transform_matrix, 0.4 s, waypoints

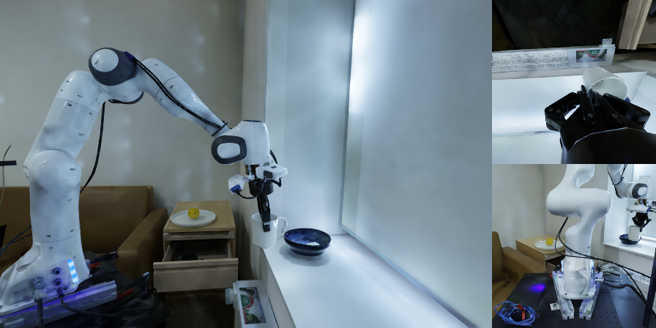R 438 -439 416, 11 -8 -99, 77 63 3, 6. Camera -207 -845 719, 79 60 -13, 61 -80 0
matrix: -0.626 0.772 0.110 0.438 0.768 0.635 -0.085 -0.439 -0.136 0.032 -0.990 0.416; gripper: 0.006

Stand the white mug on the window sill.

matrix: -0.512 0.851 0.117 0.396 0.847 0.523 -0.095 -0.626 -0.142 0.051 -0.989 0.410; gripper: 0.000
